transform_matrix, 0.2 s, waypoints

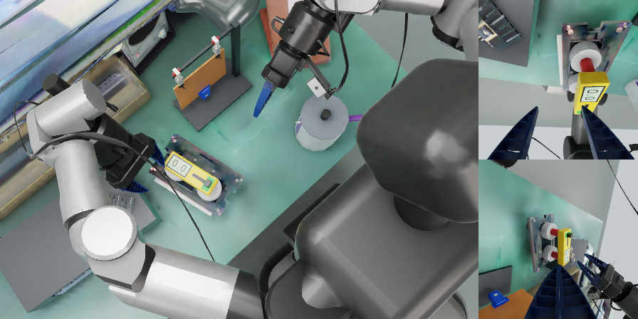R 314 -10 272, -20 77 -60, -18 58 80, 0. L 365 249 222, -45 -12 -89, 27 -96 0, 59. Camera 124 212 1202, 14 -13 -98, -67 -74 0
right matrix: -0.963 -0.178 -0.200 0.314 -0.267 0.576 0.773 -0.010 -0.023 0.798 -0.602 0.272; gripper: 0.000
left matrix: 0.853 0.269 -0.447 0.365 0.240 -0.963 -0.121 0.249 -0.463 -0.004 -0.886 0.222; gripper: 0.059

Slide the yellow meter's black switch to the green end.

right matrix: -0.966 -0.168 -0.194 0.317 -0.256 0.582 0.772 -0.031 -0.017 0.796 -0.606 0.274
left matrix: 0.852 0.270 -0.448 0.358 0.239 -0.963 -0.126 0.282 -0.465 0.000 -0.885 0.233; gripper: 0.060
